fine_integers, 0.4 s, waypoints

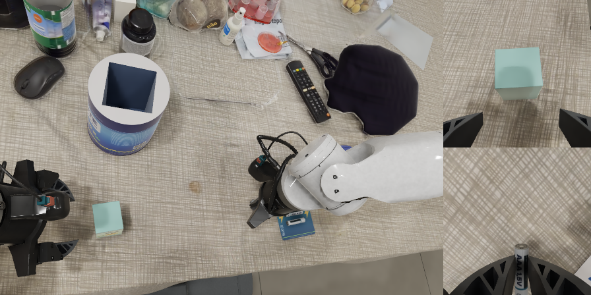R 240 -116 38, 0 0 -100, 64 -77 0, 9. L 229 241 101, 3 -53 -85, -100 -8 1, 71. Camera 148 204 704, 30 -34 -89, -10 -94 32
24040,-11640,3811,-29546,-10640,-21,885,22880,24123,10144,19805,-18335,5654,7133

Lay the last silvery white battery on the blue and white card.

20792,-17823,3960,-25250,-18647,43,0,22882,24139,10154,19793,-18342,5650,7194
